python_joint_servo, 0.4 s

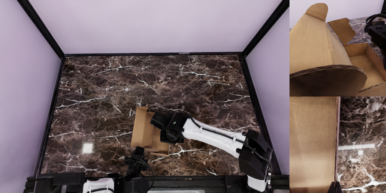R joints 62 121 93 -62 0 66, 208 -59 52, -1 -1 -100, -14 -99 1, 2. L joints -88 104 31 39 -67 -29, 167 76 97, 93 -29 -22, -30 -95 -3, 3. Camera 40 58 908, 42 0 -91, -1 -100 -1
right.servo_j([1.090, 2.116, 1.622, -1.087, 0.005, 1.154])
right.gripper.move(0.002)
left.servo_j([-1.538, 1.822, 0.548, 0.688, -1.173, -0.500])
left.gripper.move(0.003)

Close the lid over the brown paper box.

right.gripper.move(0.000)
left.servo_j([-1.547, 1.817, 0.603, 0.689, -1.148, -0.461])
